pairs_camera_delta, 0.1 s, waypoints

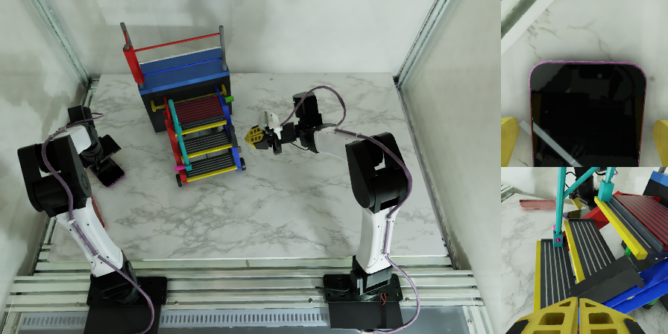R -5 -79 967, -97 14 18, -7 -94 33, 0. L -487 -22 1086, -27 25 93, 70 -62 36, 91. Camera 946, 1 -50 -87

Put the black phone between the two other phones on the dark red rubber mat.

R: position x=+0 y=+1 z=-1 rotation rx=-0.1 ry=+0.3 rz=-0.3 | L: position x=+1 y=+0 z=+0 rotation rx=-0.2 ry=+0.2 rz=+0.0 grip=-42
